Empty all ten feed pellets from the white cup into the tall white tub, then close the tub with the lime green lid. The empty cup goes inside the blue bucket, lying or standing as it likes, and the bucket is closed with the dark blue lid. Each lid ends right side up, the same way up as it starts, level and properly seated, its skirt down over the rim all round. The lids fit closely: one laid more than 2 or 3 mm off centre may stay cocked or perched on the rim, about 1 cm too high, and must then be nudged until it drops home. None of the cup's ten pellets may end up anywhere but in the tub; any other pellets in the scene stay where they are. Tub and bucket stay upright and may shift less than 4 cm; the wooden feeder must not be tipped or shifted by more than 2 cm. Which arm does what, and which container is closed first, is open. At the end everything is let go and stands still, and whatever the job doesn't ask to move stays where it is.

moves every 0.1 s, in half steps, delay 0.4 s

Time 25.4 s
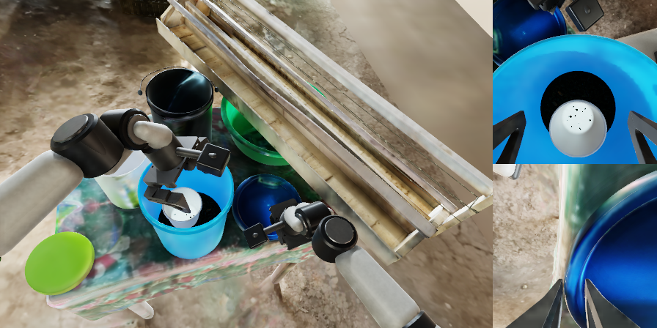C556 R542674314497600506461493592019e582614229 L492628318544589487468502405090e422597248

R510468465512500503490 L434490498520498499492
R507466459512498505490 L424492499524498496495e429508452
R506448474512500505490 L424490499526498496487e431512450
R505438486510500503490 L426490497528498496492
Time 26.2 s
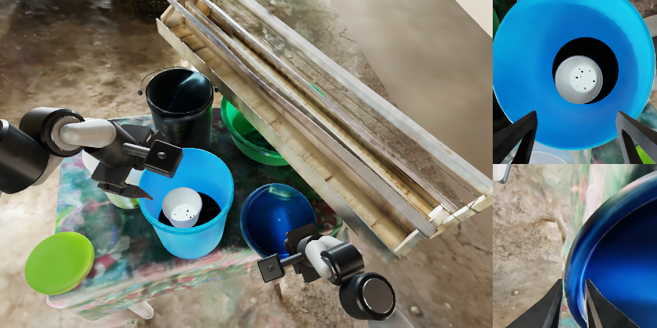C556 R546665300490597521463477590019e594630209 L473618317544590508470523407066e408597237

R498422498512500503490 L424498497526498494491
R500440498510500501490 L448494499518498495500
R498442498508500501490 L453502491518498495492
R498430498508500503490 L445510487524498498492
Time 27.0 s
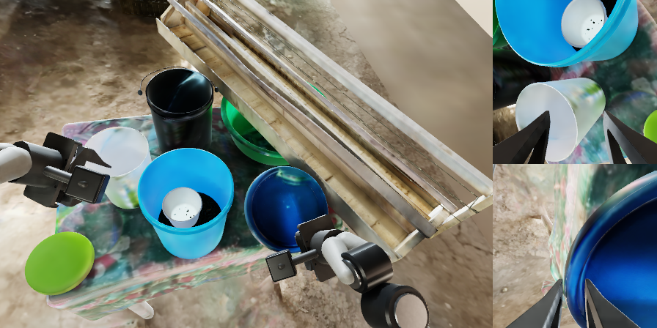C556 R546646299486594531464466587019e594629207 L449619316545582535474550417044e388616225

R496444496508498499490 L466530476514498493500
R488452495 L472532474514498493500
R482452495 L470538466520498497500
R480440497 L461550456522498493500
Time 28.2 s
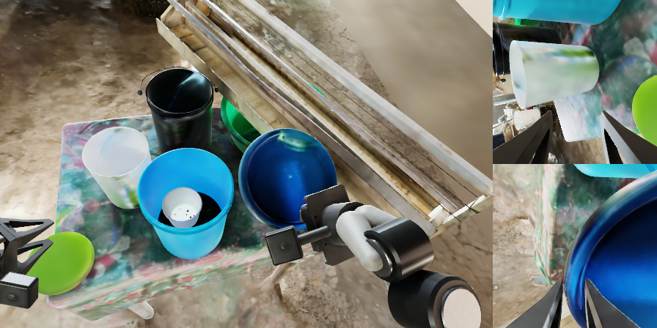C556 R539618300484592535464461585019e588611210 L427637297549554568482583447042e386670197

R452476499493498492490 L468536470514496493500
R452478501496498494490 L472538470514498493500
R442484500492498497490 L470542464518498495500e562554468
R434488500490498493490e431442510 L457552457520496493500e578564471
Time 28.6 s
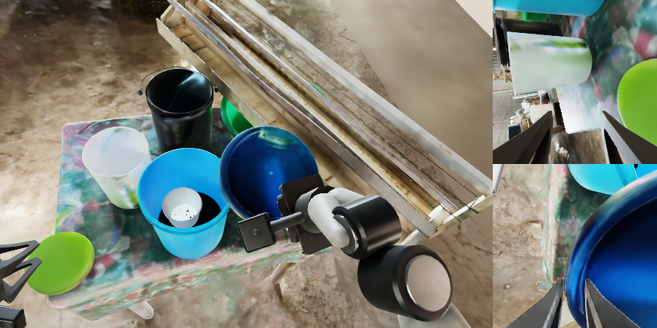C556 R531617300486595528464469588019e581600212 L421644292550545574485589456042e392679185

R452490499494498494490e444452500 L470532470514496495500
R452490501496500494490 L470528470516496495500
R440488500496500498490 L466538464522498495500
R432492500494498494490 L455554457521496491500e574550501
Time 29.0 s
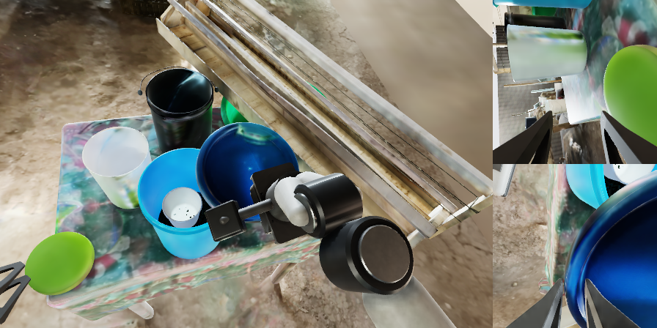C556 R520614301490597521463477590019e570589214 L414653283550531581489595470042e404689175

R450494497496496496490 L468536472512494493500e557542518
R460498499496498496490 L479532485512496493500
R460498497494500498490e460484507 L485536489512498495500
R458496497e458484507 L483542489512498493500
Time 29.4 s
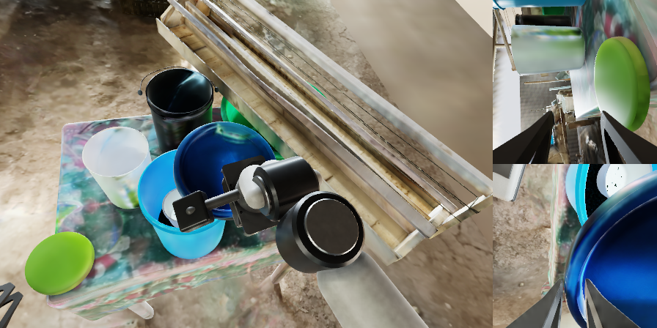C556 R510613302493598516462482591019e560582216 L409660276550519585491598483042e415696172

R464494494496498496490 L485532489510498495500e536524526
R470490496 L490526493510500495500e530522530
R478492495 L492518497506500496500
R479496491 L494516498
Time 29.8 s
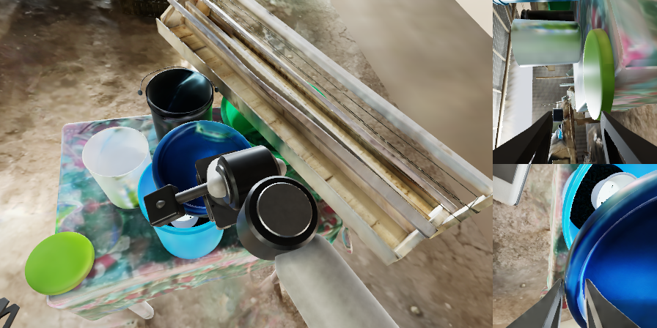C556 R502614303494599513462486591019e552579219 L405667273549510587495600491042e424703174

R481496491 L498516500502500498500
R482494493498498500490 L498518500504500498500e517512519
R482492495 L498520502e519512519
R482494493498498498490 L498520502502500496500
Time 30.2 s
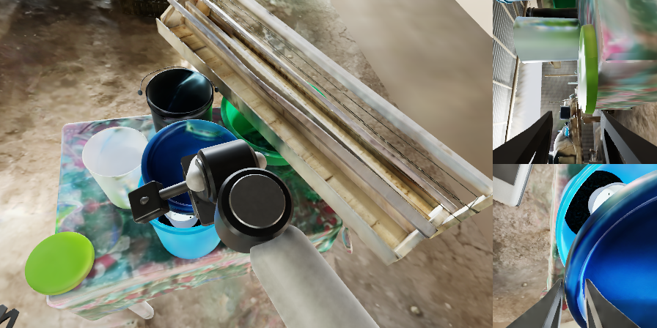C556 R498613303495599512462487592019e548578220 L404671271548504587498600497042e429706178

R483496491 L498514500
R487496491 L496510500
R492494493 L498506502
R494494492 L498506502
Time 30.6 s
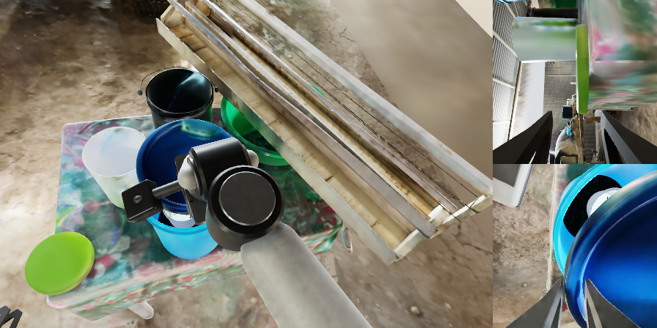C556 R496613303495599511462488591019e546577221 L404674271548501587499600500042e432707180

R494494492 L498506502
R494496494 L498506500
R496496496 L500506500
R498498498
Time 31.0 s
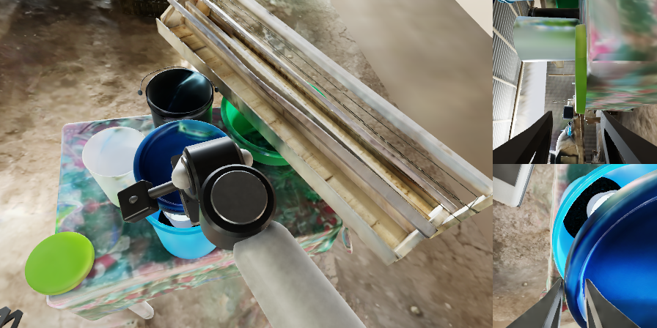C556 R495613303496599511461488591019e545577222 L403675271548499587500600501042e433708181

hold
hold
hold
hold
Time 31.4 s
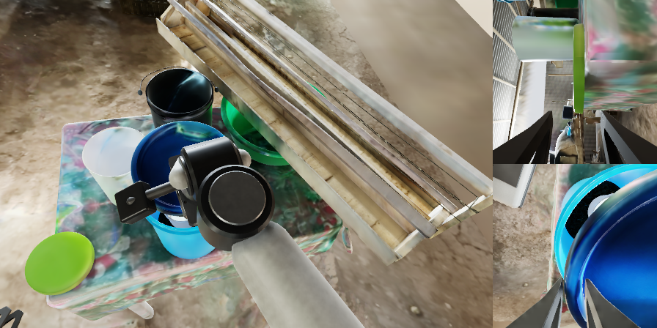C556 R494613303496599510461489591019e545577221 L403675271549500587500600500042e433708181

R500508494500500502490 L505500510
R501516488500500504490 L509502519
R503528482502500506490 L518502533
R507532482504500508490 L521500541
R503530486502500506490 L522496539502500500492
R502526494 L518494533502498500492
R500526500 L511494523502498500494
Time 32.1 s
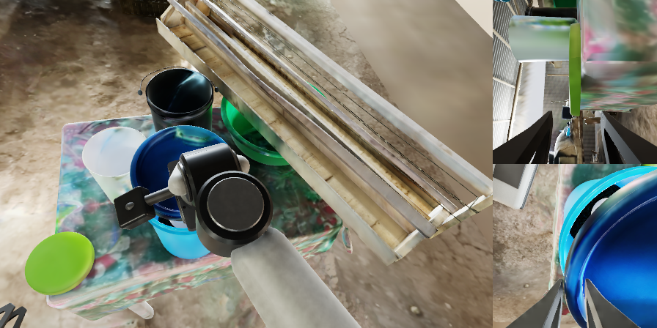C556 R494615301496599510461489591019e546577221 L404676273549500587500600500042e433708182

R500530502 L511494517
R498524506e511512515 L506496508500500500492
R499518510498500500490e505512520 L504496504500500500492
R499512514494500498490 L500496502500500500485
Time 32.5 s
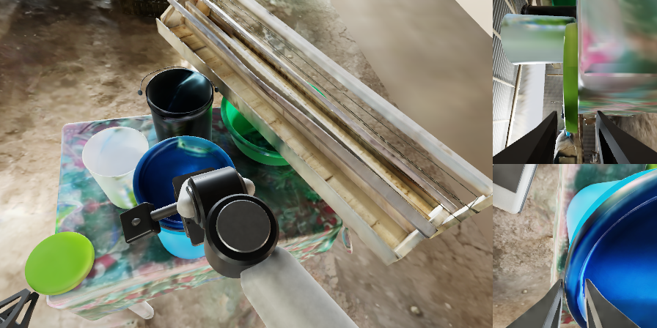C556 R495621298493599511461487591019e551578219 L408677281548500588500600500034e436710189

R499504516494500498490 L500496502500500500486
R501506508490500497490 L500496500500500500488
R502508504488500495490 L500498500500500500491
R504506504490500495490 L500500500500500500492
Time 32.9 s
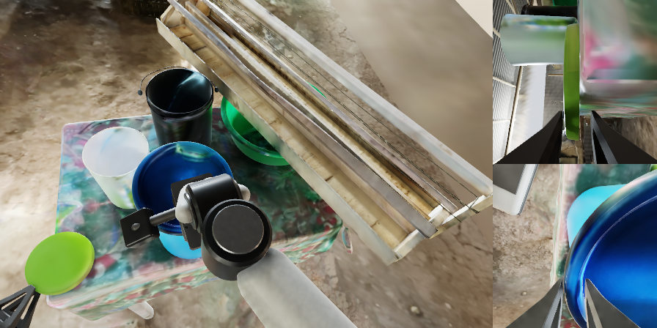C556 R494624299492599510461487591019e551579221 L409677282548499588501600501022e437711191

R504506502492500497490 L500500500498500502495
R504506504494500500519 L500490500498500502495
R504506504496500500519 L502478502
R504506504498500500515 L504452506
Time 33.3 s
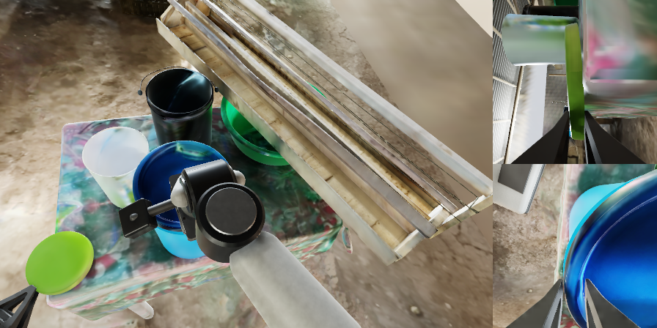C556 R493623300495600506461493592019e548579223 L408677282548499588501600501013e437711191

R504504502 L509432509504500500490
R504504502 L509440509
R504498502 L511440513
R502492502 L511434517502502498490
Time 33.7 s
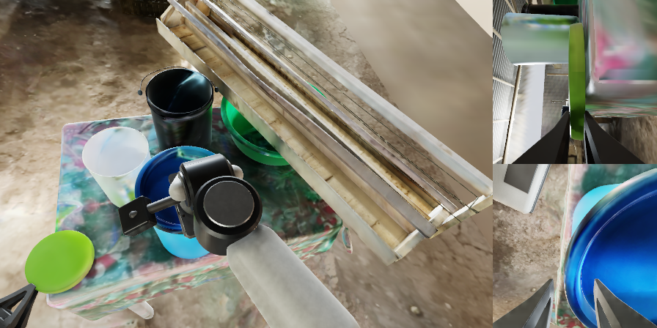C556 R493623300496600502461496592034e547579224 L409675283548500588501600500012e437711191

R500488502 L519422521506502500490
R500492500 L513448513e492500531
R502482500 L511450513
R502470500 L509438517504500498490
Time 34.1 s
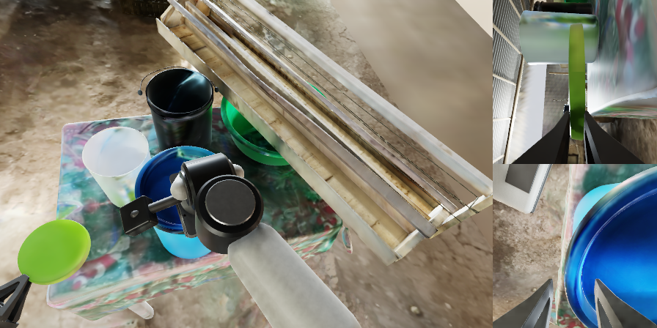C556 R494623300496600502461497592035e547579224 L410663285547499588502600500012e434710193

R500462500 L517422521506502498490
R498474498 L513446513
R510478497506500502505 L515448515
R524476496508500503505 L515440523504500500490
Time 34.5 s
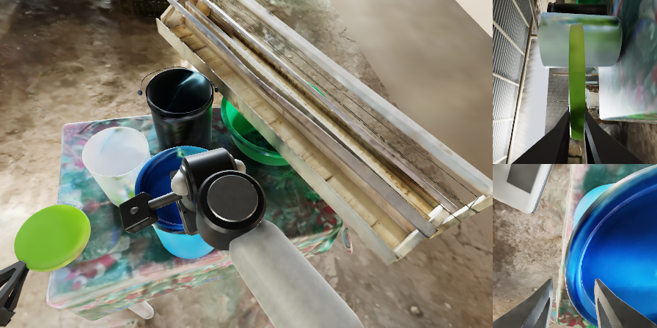C556 R494621300496600501461498592035e547579224 L412652289547498588502600502012e431710199

R532470494510500503500 L524424527506502502490
R548476493516500505511 L530440538506502500490
R559486488520500507510 L535456550
R564486490521500509506 L535464550506502500490
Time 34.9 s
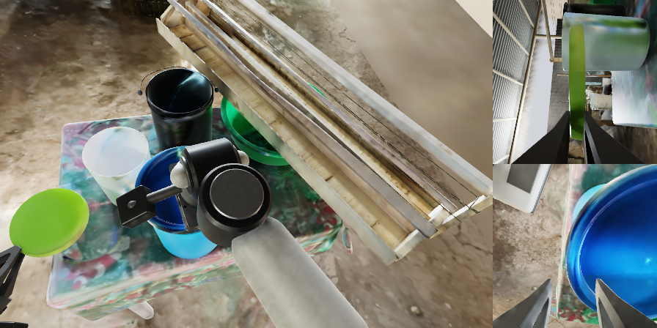C556 R495616300495600502461496592038e547579223 L414641293547495588504600503012e427708205

R562484490523500509511 L535468552508500500490
R560486490523500509511 L540480558506500498490
R561488488523500509506e563530452 L540484558506502498490
R542490493516502507500e536514462 L524484535506500498490
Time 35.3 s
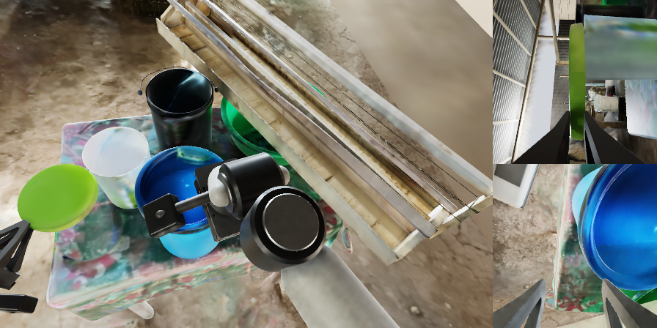C556 R505613298492599512461486591048e557581217 L420632302548495588504600504012e424706214

R530486492514500505509 L520488531
R528486492516498501509 L518496537
R532490492514498503506 L524496536
R528494496512500505500 L512494529
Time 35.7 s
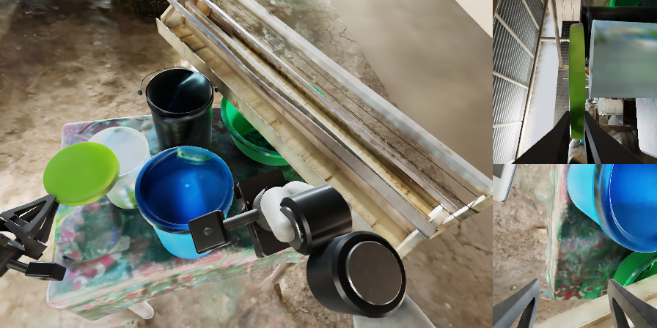C556 R518612297487596524464473589058e570586209 L428629313548493587504600506012e424704221

R522494495510498503500 L510496525e513496521
R516494497508500503500 L507496520e515498519
R512496497506500502500e509506485 L507496516
R512498497e505500486 L507498512
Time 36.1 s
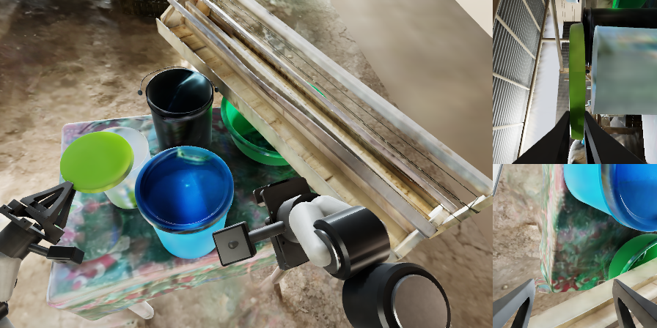C556 R524610295486594532464465586066e576591205 L433629320548492587504600507012e424704225

R508494497508500501500 L507498512
R506492498508498501500 L505496514
R508494497506498502500 L505496514
R508496499 L505494510e515498515
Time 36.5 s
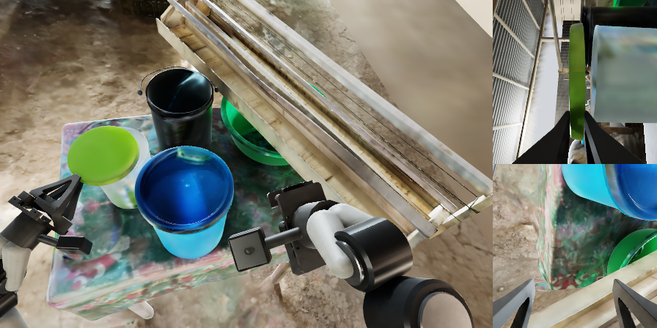C556 R528610294484593534465462586067e580595203 L435629323548492588504600507012e426703227

L502494504e515500511
Re497494492 L500496502
Re497494492
R496498498
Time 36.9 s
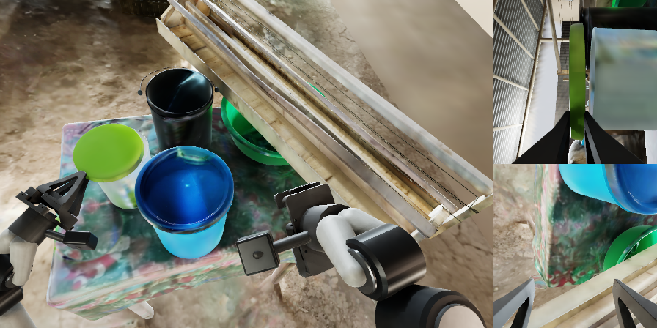C556 R530609294483591538465458584067e582597202 L436630326548492588503600507012e426703229

R496496498
hold
hold
hold
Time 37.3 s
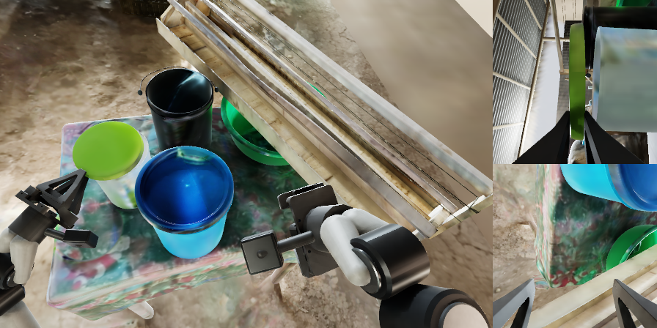C556 R531610294483591537466459585067e582597202 L436629326548491588504600508012e428703230

hold
hold
hold
L500506500
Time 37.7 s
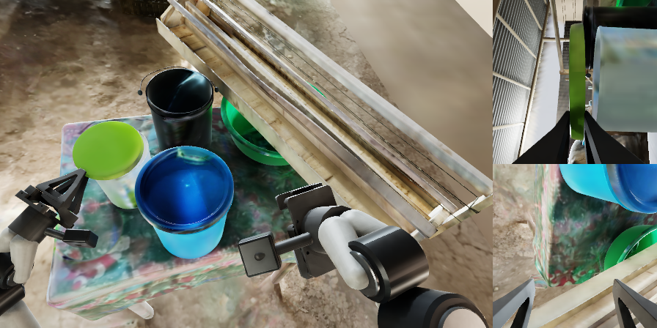C556 R530609294483591538465458584067e582597202 L436629326548491587504600508012e428703230

L498510500
L496518500
L492526501
L490524501
L492518501
L494508498500500500526e512504501
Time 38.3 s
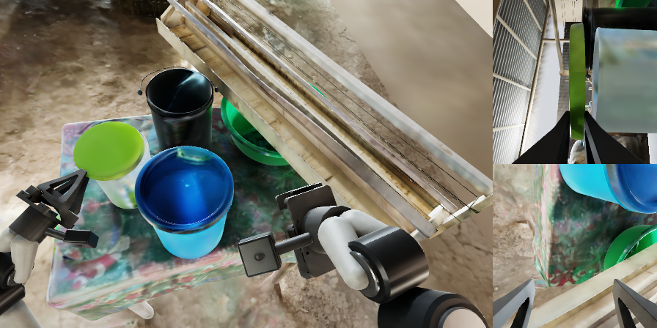C556 R530609294483591538465458584067e582597201 L437629326548491587504600508012e428703230

L494504498500500500526e512502503
L494502500498498498521
hold
hold
